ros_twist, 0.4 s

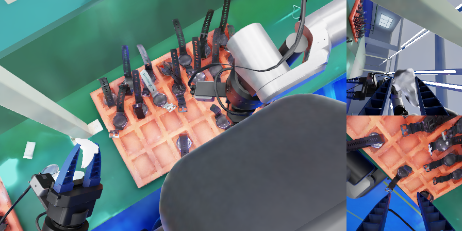R 206 -201 166, 0 0 -100, 77 -64 0, 52. L 269 140 320, 62 -72 31, 13 48 87, 44. Camera 129 26 897, 19 -12 -97, -52 -86 0

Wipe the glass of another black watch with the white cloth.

right_twist: {linear: {x: 0.010, y: 0.009, z: -0.211}, angular: {x: 0.00, y: -0.01, z: -0.05}}
right_gripper: {position: 0.050}
left_twist: {linear: {x: 0.000, y: 0.000, z: 0.000}, angular: {x: 0.00, y: 0.00, z: 0.00}}
left_gripper: {position: 0.000}
